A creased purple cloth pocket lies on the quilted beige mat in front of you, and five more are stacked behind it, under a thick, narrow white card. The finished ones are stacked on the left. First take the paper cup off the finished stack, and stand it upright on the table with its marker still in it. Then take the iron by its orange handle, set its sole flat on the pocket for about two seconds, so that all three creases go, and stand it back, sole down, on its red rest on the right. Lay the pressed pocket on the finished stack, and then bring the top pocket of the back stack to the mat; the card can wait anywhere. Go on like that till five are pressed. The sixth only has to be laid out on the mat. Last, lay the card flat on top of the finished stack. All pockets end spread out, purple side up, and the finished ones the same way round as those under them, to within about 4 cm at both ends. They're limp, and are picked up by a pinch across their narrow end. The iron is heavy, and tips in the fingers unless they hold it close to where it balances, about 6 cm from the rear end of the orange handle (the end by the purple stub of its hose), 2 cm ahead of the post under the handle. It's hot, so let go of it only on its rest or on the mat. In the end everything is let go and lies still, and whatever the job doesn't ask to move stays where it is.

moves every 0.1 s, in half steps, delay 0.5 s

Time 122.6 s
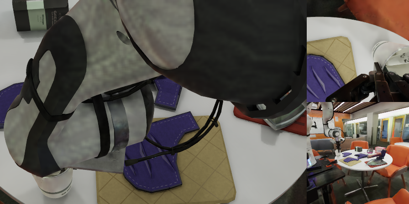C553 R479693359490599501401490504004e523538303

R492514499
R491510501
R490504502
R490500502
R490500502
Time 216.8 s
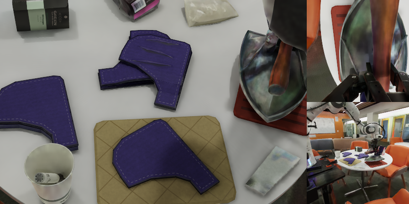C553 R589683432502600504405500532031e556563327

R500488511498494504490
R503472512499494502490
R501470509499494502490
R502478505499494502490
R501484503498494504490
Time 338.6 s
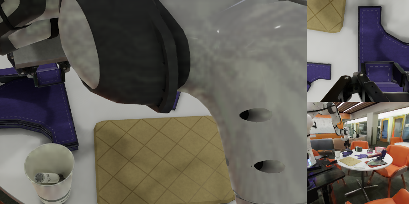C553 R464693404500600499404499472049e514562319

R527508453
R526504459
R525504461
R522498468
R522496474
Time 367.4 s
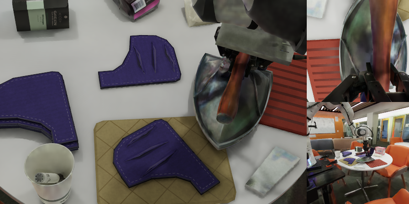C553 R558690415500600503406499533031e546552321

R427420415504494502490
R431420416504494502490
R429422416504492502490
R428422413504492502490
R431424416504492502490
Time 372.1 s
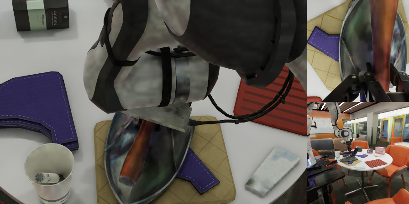C553 R514693385500600504405498532031e530540309

R581426534497488501490
R578430537497488501490
R579434544499488502490
R582438548499488502490
R579440549499488502490
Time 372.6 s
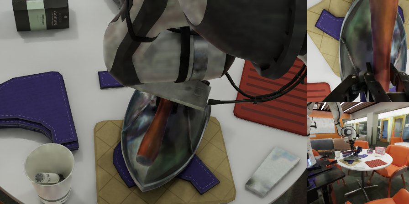C553 R525688393500600504406499534031e534540310

R579442549499488502490
R578440551499490502490
R577440550499490502490
R577438550499490502490
R578436553498490504490
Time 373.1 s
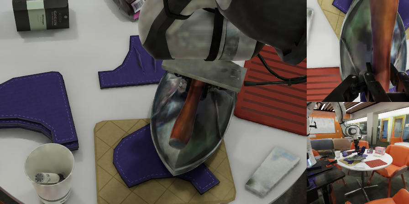C553 R540687401501600505406499533031e539542313

R576436552498490504490
R578436553498490504490
R579436555498488504490
R577436554498488504490
R577436554498490504490
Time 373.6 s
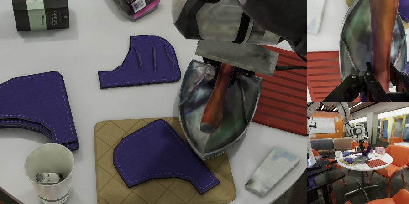C553 R555687411502600505406500533031e545547317

R578434557498490504490
R576434556500490504490
R577434559500490504490
R579434560500490504490
R572434555498490504490
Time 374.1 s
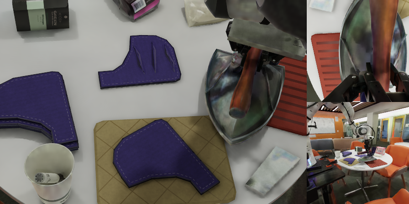C553 R570686420503600504406501533031e551553322

R571440554498490504490
R567444552501488503490
R551462543500488504490
R537478535500490504490
R520492519498490506490
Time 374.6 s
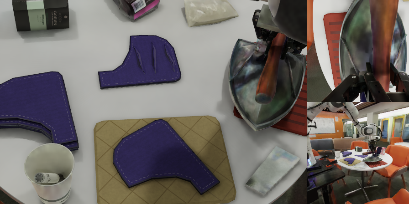C553 R584686429503600504406501533031e557561326

R509494508496490505490
R503482503496490505490
R500472500495490507490
R495478496495490507490
R494484493495490507490
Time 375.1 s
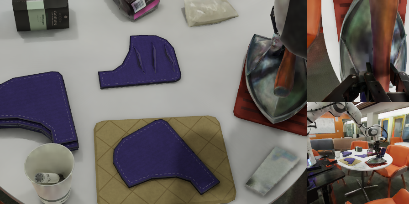C553 R593691435503600505406502533031e561570330

R494490493495490507490
R495496491495490507490
R495496491495490507490
R494502489492490508490
R495508487492490508490
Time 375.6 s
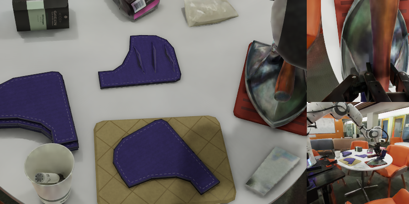C553 R594694435503600503406502533031e562574331

R495512487492490508490
R495512487492490508490
R495512487495490507490
R495512487495490507490
R495512487495490507490
R495512487495490507490
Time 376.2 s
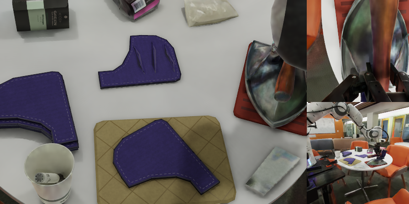C553 R594694435503600502406502533031e562575331

R495512487495490507490
R495512487495490507490
R495512487495490507490
R495512487495490507490
R495512487495490507490
R495512487495490507490
R495512487495490507490
R495512487495490507490
R495510487495490507539
R495510487495490507539
R495510487495490507539
R495506487495490507530
R497492488495490507520
R498478490496494505511
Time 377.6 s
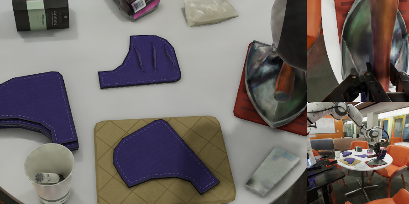C553 R594694435503600502406502533031e562575331

R500452496497496503500
R501434498
R493418491
R491408481497496503500
R476418455497490503500
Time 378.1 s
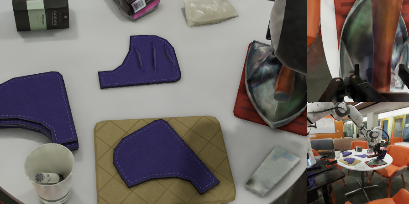C553 R594696435501600501405501530070e562576331

R462430432495482502500
R447446406495476502500
R439454392496474500500
R441458393497474497500
R442462386498474495505
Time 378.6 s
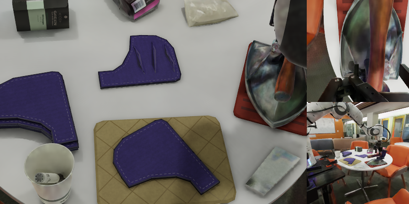C553 R594686437501600502404500528070e562571330

R442462382500472496505
R445464383500472496500
R444470381500472496500
R443476378500472496500
R445480383500472496500
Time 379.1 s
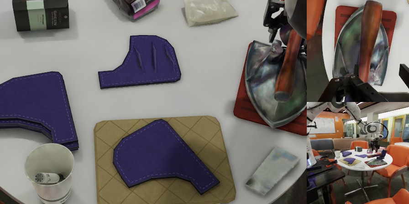C553 R585680427498600500401498515071e559559324

R445490383500472496500
R445496383500470496500
R447500389502472496500
R448508391502470496506
R450516392502470496506
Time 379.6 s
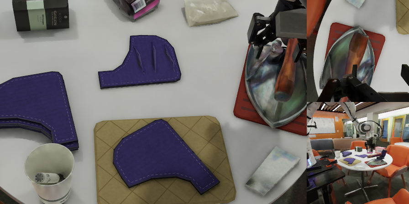C553 R575679412498600500400498500075e556547317

R454518398502472496500
R455526401502472496500
R456530403502470496500
R458530408502470496500
R458534410502470496500
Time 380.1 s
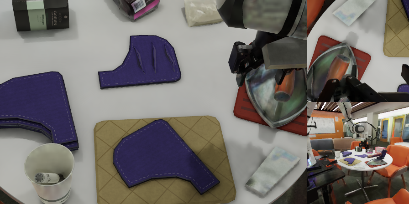C553 R565683398498600499401498484081e553541312

R459538413503470497500
R461540418503472497500
R461548418503470497505
R461554418502470496505
R461552423502472496500
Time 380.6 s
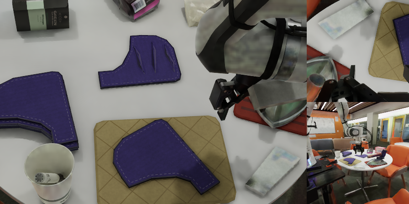C553 R556692386498600498405498468081e552540311

R464554431502472496500
R469550439503474497500
R477546447503476499500
R488530458503482499500
R494524467501486498500
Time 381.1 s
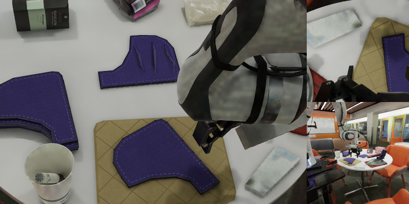C553 R549702374499600499411499454086e550542313

R496520472503490497500
R495518476503492497500
R497516477503494497500
R499510478502494496500
R503508482502494496500
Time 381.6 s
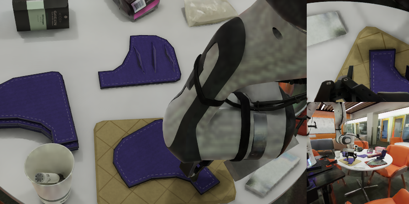C553 R544711367499600499417498444086e548547318

R504508486
R505506489
R504508491
R504508491
R505504489
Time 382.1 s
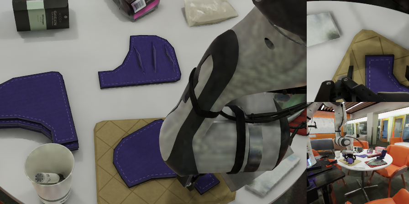C553 R543715365499600499418498443086e548550320

R505500489
R505496489
R504494491
R504492491
R503492488
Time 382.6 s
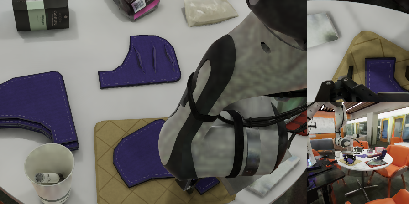C553 R543718365499600499418498443086e547552321

R501492487
R501492487
R499492491
R500490496
R500490500
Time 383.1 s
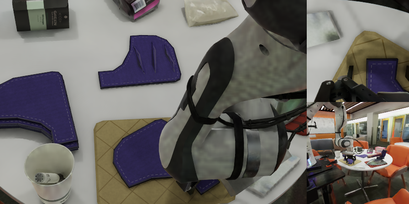C553 R544718365500600500419500441086e547552322

R500490500
R500494500
hold
hold
hold
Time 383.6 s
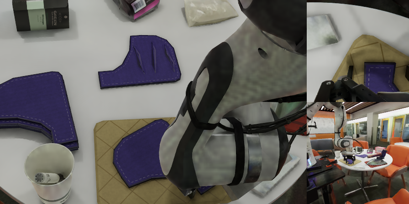C553 R544718364500600500419500441086e546552322

hold
hold
R500502500499500502460
R500502500499500502460
R500502500499500502460
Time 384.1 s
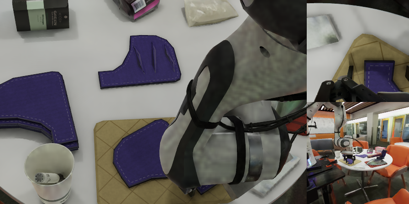C553 R544717364500600500419501441086e546551321

R500502500499500502460
R500502500499500502460
R498502499499500502460
R500502500500500500460
R497502501500500500460
R497502501500500500460
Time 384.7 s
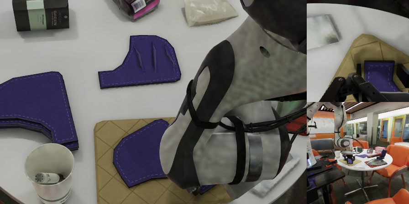C553 R544717364500600500419501441052e546551321

R497502501
R497502501
hold
hold
R499494502
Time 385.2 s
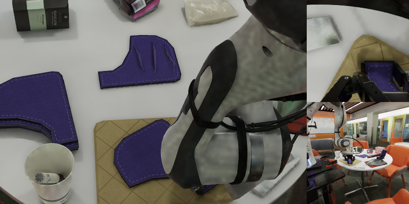C553 R544717364500600500419500441049e547550320

R499486502
R498464504
R497440507
R491406516
R485380520
R479360524
R476350525
R471350527500506500490
R468354530499510502490
R460362537501512503490
R456370548501514503490
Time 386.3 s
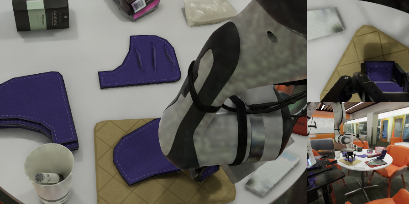C553 R542707368500600500420500441049e547544315

R443386558501514503490
R428400567501514503490
R417430567501514503490
R410456564501512503490
R417476558501512503490
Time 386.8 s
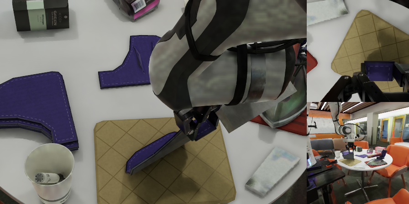C553 R536680376500600500418500443049e545531300

R416494560499512502490
R416504564499512502490
R419510563499510502490
R417512567499510502490
R415510568499510502490
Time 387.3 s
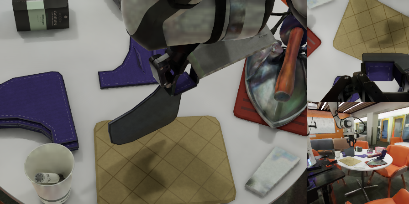C553 R523665387500600502414501448049e542528296

R419510568500510500490
R416508569500508500490
R416510571500508500490
R418510570500508500490
R418510571500508500490
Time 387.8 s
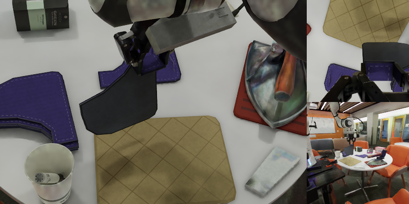C553 R509664396499600502412500453049e538532301

R416512571501510498490
R418512570501508498490
R416512571501508498490
R415512573501508498490
R419512572501508498490
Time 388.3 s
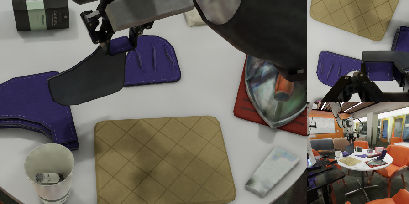C553 R495664406498600502409499458049e533539308

R417514573501508498490
R414514574501510498490
R419514572503508499490
R416518571503508497490
R415522568503508497490
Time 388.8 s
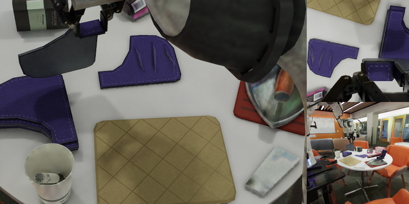C553 R481663416498600502408499462049e527548315

R424530552503508497490
R432538536503506497490
R456552505503506497490
R476558479503506497490
R495562456503506497490
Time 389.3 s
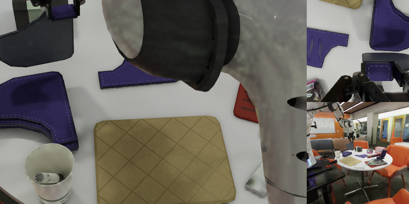C553 R467663425497600502406498467049e521559321

R507562442503506497490
R515554439504506495490
R522548429504504495490
R525542421502502494490
R524536423
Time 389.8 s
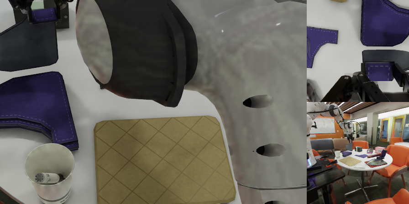C553 R460670425497600501405497470049e516566323

R527540420
R528544418502500494490
R528542425
R528544425
R528548425503502497490
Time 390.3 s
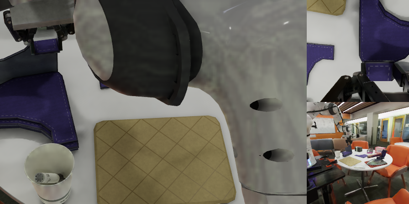C553 R462681414498600500404498472049e516563321

R523534440
R523538440
R522540442
R518530453505500498490
R517532455505500498490
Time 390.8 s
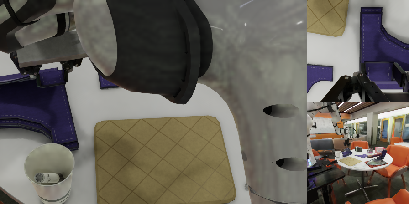C553 R465691401499600498404498472049e517559319

R516528461506500496490
R515526465506500496490
R514520471505500498490
R509518478505500498490
R509518484507502499490
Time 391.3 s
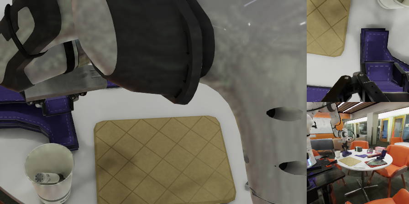C553 R468699393499600497404498472049e517557318

R507516488507502499490
R507518488507500499490
R506516492505500498490
R505518493
R504520495505500498490
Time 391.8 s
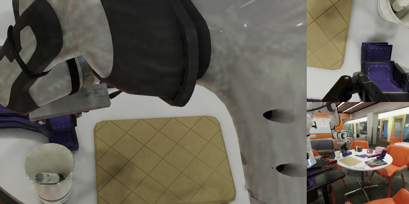C553 R470704387499600497404499472049e516557318

R503520497507500499490
R503520499507500499490
R502516501507500499490
R501512503505502498490
R500510504505502498490
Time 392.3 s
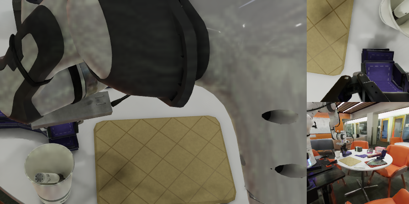C553 R471706384500600497404499472049e516557318

R500510504
R500510504
R499508502
R500504500
hold
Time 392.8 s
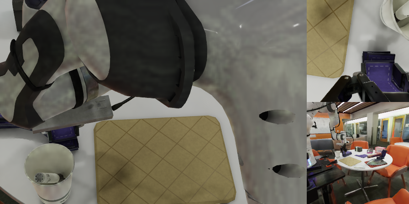C553 R471707384500600498404499472049e515558318

hold
hold
hold
R500498500500500500517
R500496500500500500517
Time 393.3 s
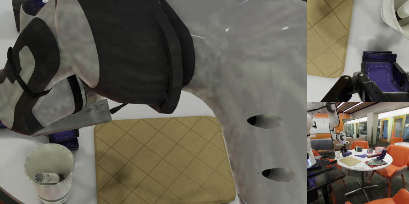C553 R471709384501600500404500473049e514559317

R500496500500500500517
R500496500500500500511
R500486500500506500500
R500478500500514500500
R501460503500528500500
R504442502500540500500
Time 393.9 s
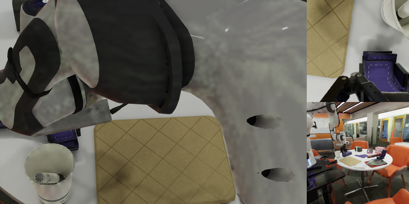C553 R471709384501600500404501473064e514559317

R509442510497548501500
R513446514496550500500
R522466525494554499506
R525486534494556499506
R522500544494556499507
